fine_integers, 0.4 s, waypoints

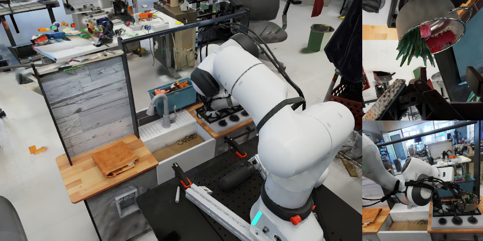R 684 -408 277, 45 -62 -64, 89 40 23, 56. Camera -240 464 1072, 66 -39 -64, -51 -86 0
68396,-40811,27732,13378,18560,-3408,5630

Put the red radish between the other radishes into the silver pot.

64466,-36625,32833,13759,18822,-3550,5640
